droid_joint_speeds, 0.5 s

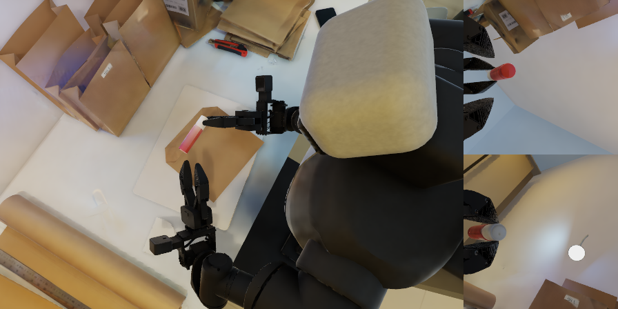R joints 21 0 5 -100 -53 16 60, 358 -14 238, 60 67 45, 64 -5 -77, 24. L joints 23 1 13 -101 48 31 -74, 324 95 220, 53 -72 44, -66 -3 75, 58. Camera 137 197 949, 15 -24 -96, -84 -54 0

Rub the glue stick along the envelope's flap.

[-0.04, -0.03, 0.09, 0.07, -0.08, -0.09, 0.03, 1.00, -0.01, 0.05, -0.10, 0.07, 0.08, -0.10, 0.02, 0.38]
